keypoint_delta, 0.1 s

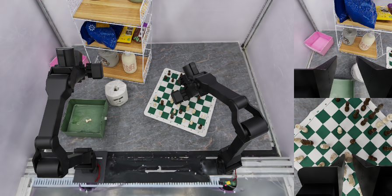R 175 871 510, -13 94 31, 92 0 40, 12. L -288 660 528, -1 65 76, 100 0 1, 39. Camera 946, -3 87 50, 100 3 0

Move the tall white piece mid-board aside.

R500491500506500503494500497 L500500500505500500496500500
